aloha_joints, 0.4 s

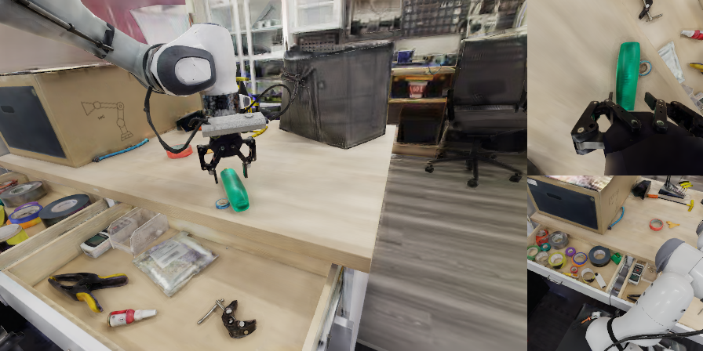R joints -23 43 -2 -80 1 122 -70, 657 -299 39, -2 1 -100, -68 73 2, 74. Camera 176 -650 333, 79 42 -45, 43 -90 -9
[-0.402, 0.743, -0.032, -1.405, 0.026, 2.136, -1.213, 0.84]

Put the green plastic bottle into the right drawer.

[-0.403, 0.776, -0.031, -1.431, 0.028, 2.213, -1.213, 0.83]
